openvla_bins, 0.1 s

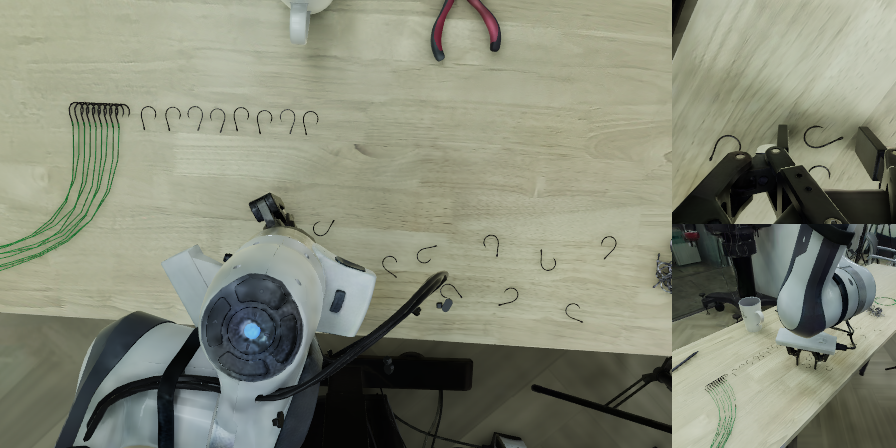R -49 22 752, 2 -14 99, -44 -89 -12, 54. Camera 751, -2 15 -99

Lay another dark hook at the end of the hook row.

128 128 129 128 128 128 144
